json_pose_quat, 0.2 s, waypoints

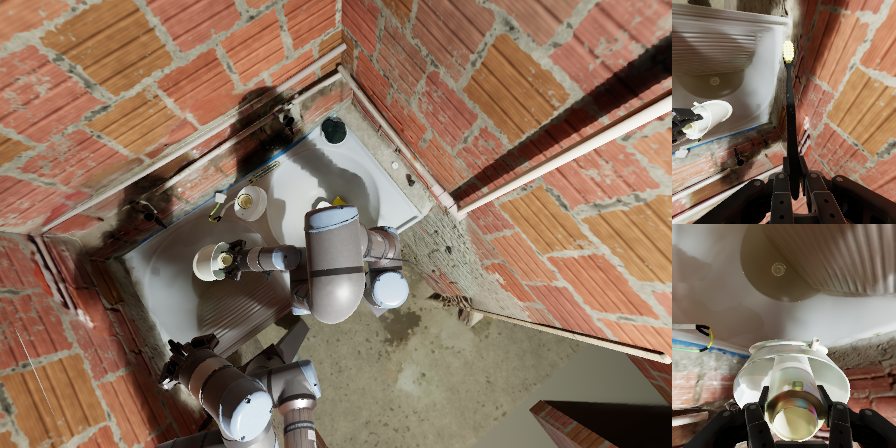R 421 139 177, 49 70 -52, -77 62 10, 57. L 219 235 506, 55 52 -65, -17 84 52, 14. Camera 134 -164 1201, 15 -10 -98, -59 -81 -1
{"right": {"position": [0.421, 0.139, 0.177], "rotation": [0.421, -0.354, 0.797, 0.250], "gripper": 0.057}, "left": {"position": [0.219, 0.235, 0.506], "rotation": [0.304, 0.003, 0.908, 0.287], "gripper": 0.014}}

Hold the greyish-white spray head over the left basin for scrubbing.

{"right": {"position": [0.432, 0.196, 0.105], "rotation": [0.311, -0.268, 0.886, 0.216], "gripper": 0.016}, "left": {"rotation": [0.303, 0.003, 0.909, 0.287], "gripper": 0.000}}
